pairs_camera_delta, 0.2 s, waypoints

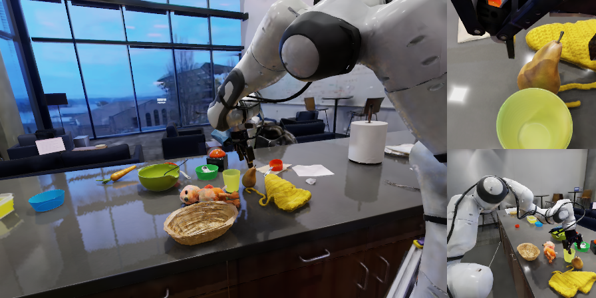R 98 62 929, 25 87 42, 37 32 -87, 80. Camera 424, -6 -97 -26

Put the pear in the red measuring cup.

position x=+1 y=+8 z=+7 rotation rx=+0.1 ry=-0.5 rz=-0.6
